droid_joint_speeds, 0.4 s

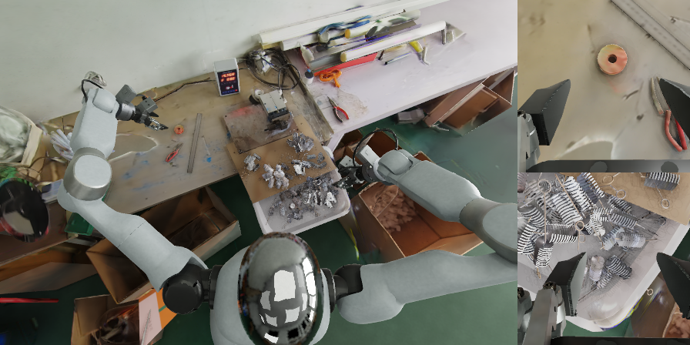R joints 97 47 -154 114 95 -22 -28, 404 -277 100, 18 30 -94, 75 -65 -7, 61. L joints 122 45 -51 -49 -84 9 61, 631 475 122, 33 -35 -88, -74 -67 -1, 77. Camera 31 37 1090, 37 1 -93, 4 -100 1

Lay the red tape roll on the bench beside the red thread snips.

[0.00, 0.00, 0.00, 0.00, 0.00, 0.00, 0.00, 0.38, -0.01, -0.01, 0.00, -0.01, 0.00, 0.00, -0.01, 0.20]
